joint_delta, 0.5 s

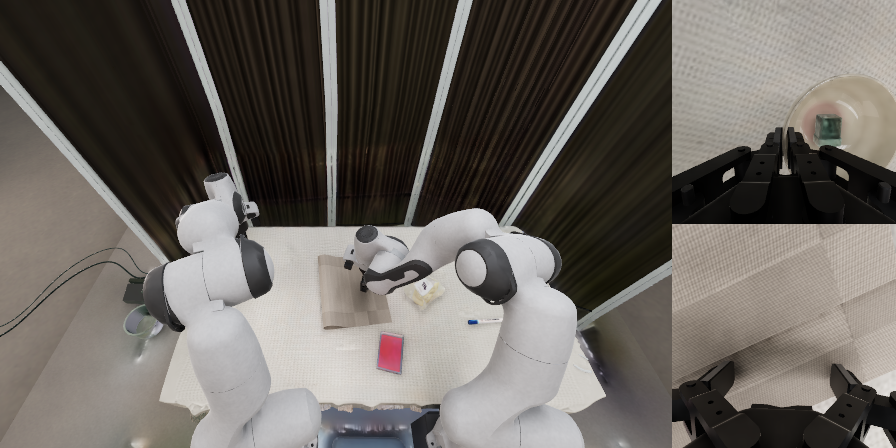R joints -12 36 34 -122 -49 146 -55, 519 -35 14, 7 -9 -99, 93 -35 10, 85. L joints 15 25 3 -104 -3 121 41, 580 432 146, -13 -6 -99, -91 -39 15, 4. Camera -63 73 1067, 64 2 -77, -1 -100 -3

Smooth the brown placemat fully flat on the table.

R569534516558521449542499 L500500500500500500500496
